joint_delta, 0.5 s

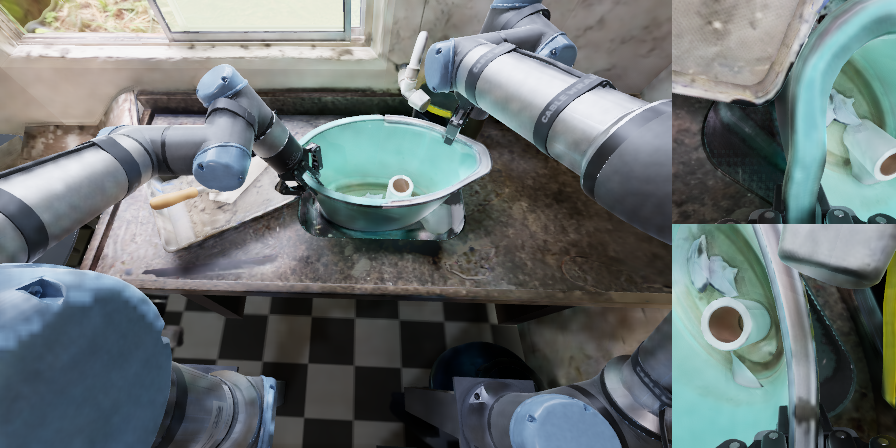R joints -76 -116 -87 -73 98 -46, 623 -250 113, -14 10 -98, 85 -49 -18, 21. L joints -88 -96 -119 -57 65 -48, 468 79 113, -2 -42 -91, 76 -59 26, 22. Camera 68 -2 743, 43 4 -90, 4 -100 -3

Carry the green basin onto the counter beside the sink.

R501514499488500501479 L500520504476500499478
